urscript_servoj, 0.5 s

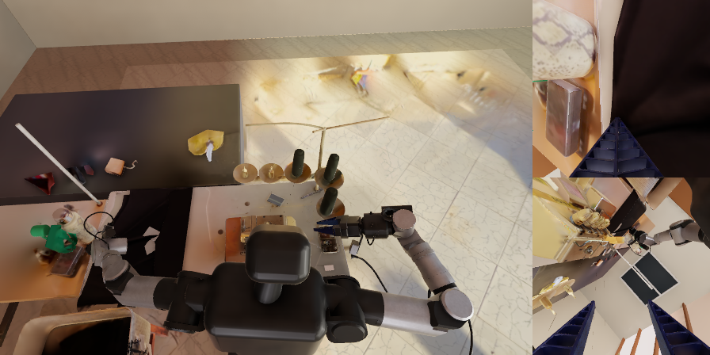R joints 15 -87 -23 -116 -157 66 52, 274 -175 363, 5 92 -38, -70 30 65, 63. L joints -14 69 -22 -39 52 34 104, 263 807 18, 23 59 -77, 8 -80 -59, 0. Camera -164 -14 1313, 56 3 -83, 4 -100 -1
servoj([0.2599, -1.5229, -0.3995, -2.0320, -2.7463, 1.1520, 0.9005]) # right
rq_move(100) # right
servoj([-0.2506, 1.1976, -0.3756, -0.6798, 0.9090, 0.5884, 1.8079]) # left
rq_move(255) # left

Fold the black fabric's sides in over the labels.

rq_move(98) # right
servoj([-0.1130, 1.2903, -0.3162, -0.8029, 1.0629, 0.6149, 1.8660]) # left
rq_move(212) # left
